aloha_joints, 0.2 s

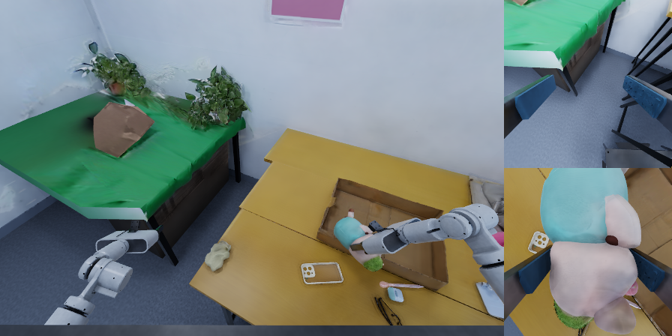R joints -81 50 82 -107 47 83 -8, 440 -390 169, 36 19 -91, 44 -90 -1, 84. L joints -81 -91 104 -98 20 43 -23, 525 420 119, 75 2 -66, 3 -100 0, 94. Torso joints 368. Base. Camera 60 0 886, 73 0 -69, 0 -100 0
[-1.421, -1.581, 1.817, -1.709, 0.342, 0.758, -0.404, 1.00, -1.409, 0.872, 1.423, -1.873, 0.815, 1.448, -0.135, 0.89, 0.368, 0.000, 0.000, 0.000]

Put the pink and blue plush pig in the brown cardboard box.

[-1.421, -1.581, 1.817, -1.709, 0.342, 0.758, -0.404, 1.00, -1.317, 0.987, 1.426, -1.770, 0.634, 1.490, 0.031, 0.46, 0.368, 0.000, 0.000, 0.000]
